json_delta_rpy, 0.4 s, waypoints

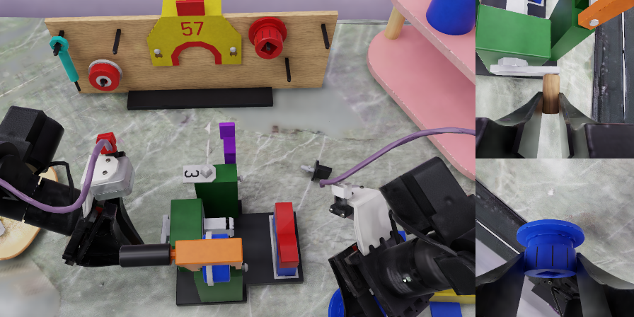R 133 -165 106, 7 42 -91, 56 -77 -31, 54. L 207 131 123, -12 -87 -48, -94 -5 34, 19. Camera 5 -10 706, 51 1 -86, 1 -100 -1

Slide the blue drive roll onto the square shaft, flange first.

{"right": {"position": {"x": 38.5, "y": 22.3, "z": 45.1}, "rotation": {"roll": 16.0, "pitch": -16.6, "yaw": 8.6}, "grip": 0.48}, "left": {"position": {"x": 3.6, "y": -1.5, "z": 6.8}, "rotation": {"roll": -0.2, "pitch": 0.0, "yaw": 0.1}, "grip": 0.07}}
